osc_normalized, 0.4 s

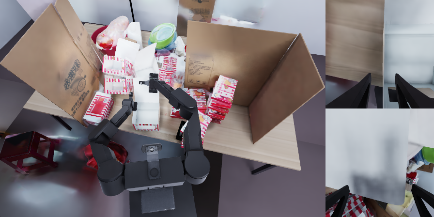R 713 -37 313, 67 0 -74, 74 -15 66, 99. L 573 151 191, 31 -4 -95, -14 -99 0, 37. Camera -158 -43 1390, 50 -3 -86, -11 -99 -2

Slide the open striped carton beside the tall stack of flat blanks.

[0.066, 0.016, -0.131, -0.004, 0.089, -0.012, -0.98, -0.004, 0.019, -0.263, 0.008, 0.014, 0.012, 0.78]
